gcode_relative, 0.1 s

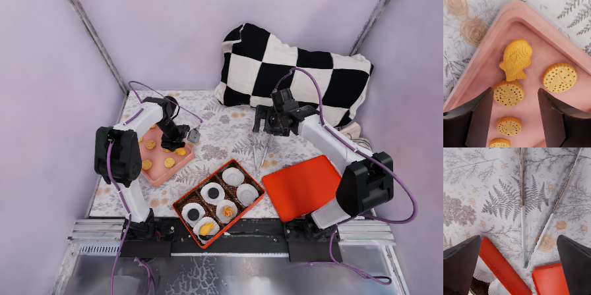R 364 -148 164, 56 21 -80, 0 -97 -25, 89. L 346 233 84, -5 -26 -97, -99 16 1, 49. Camera -122 12 857, 51 2 -86, 1 -100 -2

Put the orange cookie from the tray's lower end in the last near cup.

T2 G91 G1 X1.8 Y-0.4 Z-6.0 A0.0 B-0.3 C-1.0 S53.7
